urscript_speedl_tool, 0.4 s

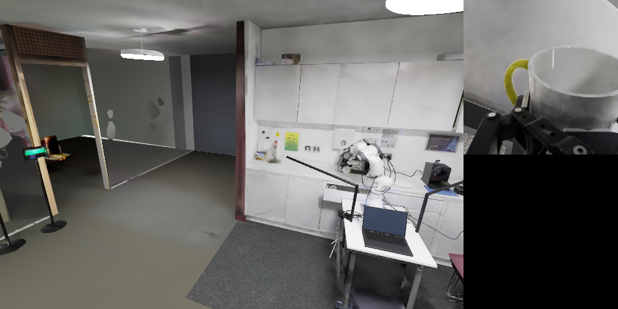R 1409 1051 2696, -5 97 23, -99 -1 -15, 83. Camera 1160, 0 30 95, 100 0 0

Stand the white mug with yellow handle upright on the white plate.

speedl(in_tool([0.000, -0.001, 0.000, 0.01, 0.00, 0.00]), a=5)
rq_move(131)
